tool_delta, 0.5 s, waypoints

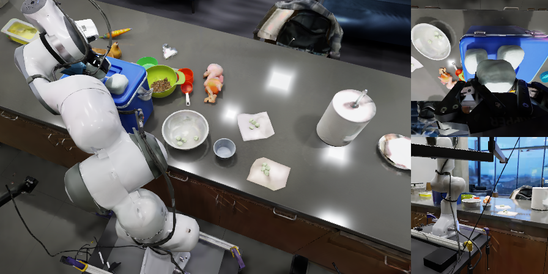R -397 742 742, 9 95 29, -93 -2 36, 65. Camera 1141, 0 86 52, 100 0 0

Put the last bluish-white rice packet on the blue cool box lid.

R486656524502504499461
